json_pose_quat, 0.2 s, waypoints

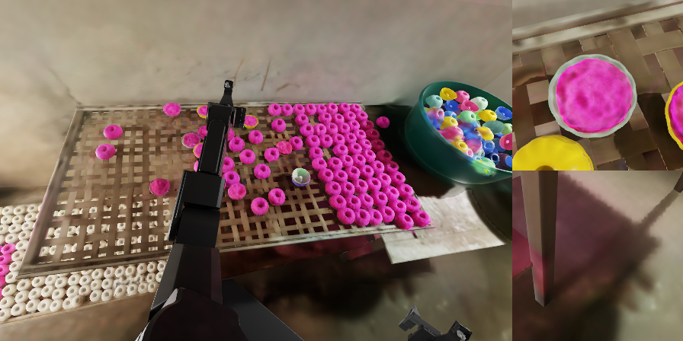R 515 -286 -17, 85 -12 -51, -4 -98 18, 99. L 651 586 78, 62 36 -70, 51 -86 1, 80. Base. Camera 196 217 681, 48 22 -85, 59 -79 13
{"right": {"position": [0.515, -0.286, -0.017], "rotation": [0.087, 0.869, 0.027, 0.487], "gripper": 0.099}, "left": {"position": [0.651, 0.586, 0.078], "rotation": [0.099, -0.890, -0.245, -0.373], "gripper": 0.080}, "base": [0.000, 0.000, 0.000]}

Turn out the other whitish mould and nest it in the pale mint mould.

{"right": {"rotation": [0.086, 0.869, 0.028, 0.487]}, "left": {"position": [0.666, 0.596, 0.070], "rotation": [0.103, -0.886, -0.240, -0.382]}}
